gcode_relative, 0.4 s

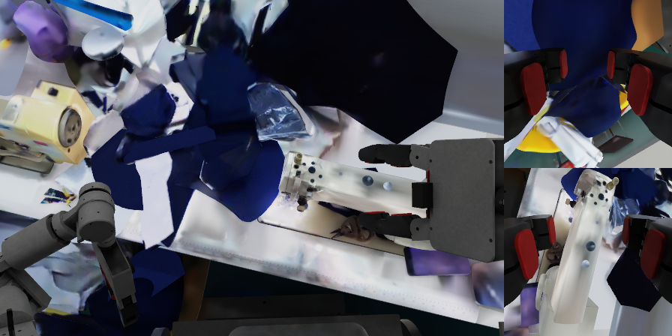R 337 -201 319, 38 38 -85, 92 -1 40, 106. L 152 399 -112, -43 8 -90, -81 -48 35, 77. Camera 69 55 1126, 37 -2 -93, -3 -100 1

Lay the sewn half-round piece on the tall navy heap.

T1 G91 G1 X-86.9 Y-14.1 Z-63.8 A-13.5 B5.9 C13.9 S106.0
T2 G91 G1 X0.2 Y-0.3 Z31.0 A0.0 B0.0 C-0.3 S106.0
